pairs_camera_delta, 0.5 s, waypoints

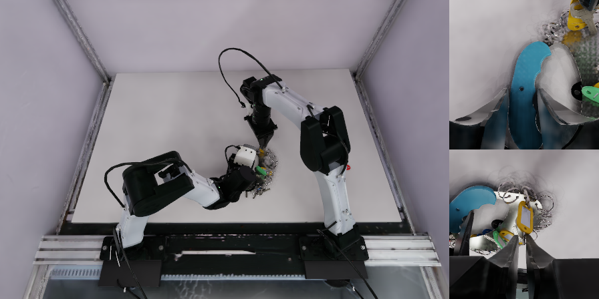R 137 -24 904, 4 52 85, 93 -34 16, 3. L 61 55 923, 26 -58 77, 95 31 -9, 28. Camera 853, -3 -49 -87

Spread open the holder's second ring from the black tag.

R: position x=+5 y=+3 z=+2 rotation rx=-0.6 ry=+0.4 rz=-0.3 grip=-3 | L: position x=-1 y=+5 z=+6 rotation rx=-1.0 ry=+0.0 rz=+0.0 grip=-15
